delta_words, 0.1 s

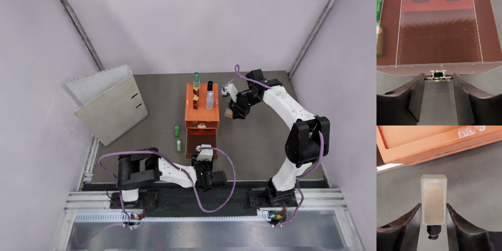R 191 776 518, -55 82 17, 31 0 95, 32. L 33 878 332, 4 43 90, 100 1 -5, 39. Camera 924, -3 86 51, 100 4 0

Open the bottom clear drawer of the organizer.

R right 0 close 32 L up 1 away 2 tipright 1 close 39
